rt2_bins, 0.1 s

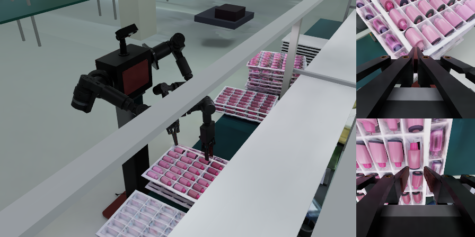R 588 -75 241, 11 0 -99, 5 100 0, 35. L 341 -46 209, 50 -37 -78, -59 -81 0, 0. Camera 1195 -1307 1435, -46 69 -56, 83 55 0

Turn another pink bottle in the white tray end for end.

0 142 128 127 127 115 131 144 128 128 128 128 128 128 255
